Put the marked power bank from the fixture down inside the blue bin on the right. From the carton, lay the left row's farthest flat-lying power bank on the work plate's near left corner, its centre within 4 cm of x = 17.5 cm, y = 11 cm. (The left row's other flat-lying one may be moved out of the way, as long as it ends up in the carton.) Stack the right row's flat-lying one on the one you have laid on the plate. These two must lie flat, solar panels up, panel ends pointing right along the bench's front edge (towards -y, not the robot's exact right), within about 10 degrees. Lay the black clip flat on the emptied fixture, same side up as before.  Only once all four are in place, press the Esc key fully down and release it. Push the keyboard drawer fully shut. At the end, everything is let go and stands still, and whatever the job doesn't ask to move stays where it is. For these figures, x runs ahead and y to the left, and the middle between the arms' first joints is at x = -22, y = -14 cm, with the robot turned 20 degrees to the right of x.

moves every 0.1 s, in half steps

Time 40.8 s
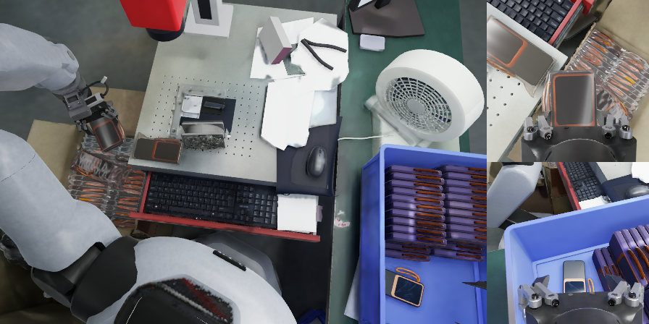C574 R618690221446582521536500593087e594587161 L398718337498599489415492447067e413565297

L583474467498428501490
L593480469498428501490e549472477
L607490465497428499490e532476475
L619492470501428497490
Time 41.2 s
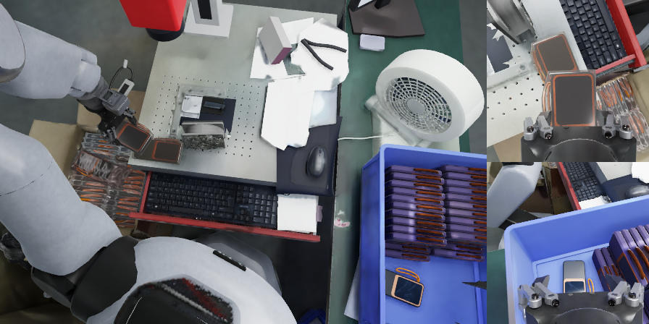C574 R618690221446582521536500593087e594587161 L417714331504599489458491410067e425560294

L608514472500438500490
L597536473499448498490e504510516
L562560479499474498490e487532542
L535574489
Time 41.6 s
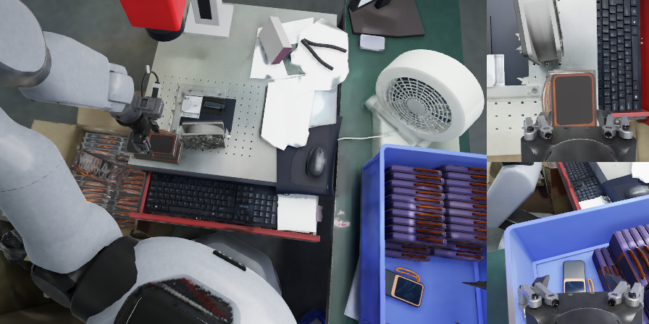C574 R618690221446582521536500593087e594587161 L433723327507599491487492401068e428562297

L513558495
L505536502
L502516508
L502504503
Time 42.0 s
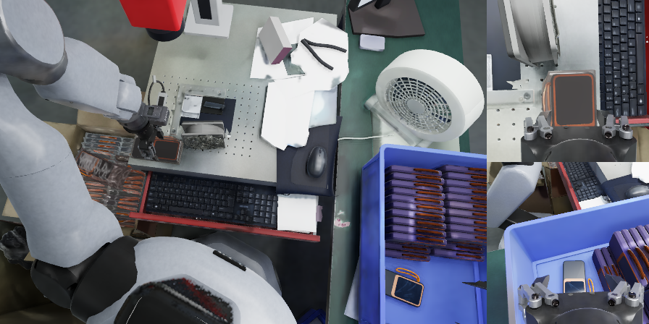C574 R618690221446582521536500593087e594587161 L434730325507599490486491401068e428567304

L503498505
L503498505
L503498505
L503498505
L503500505
hold
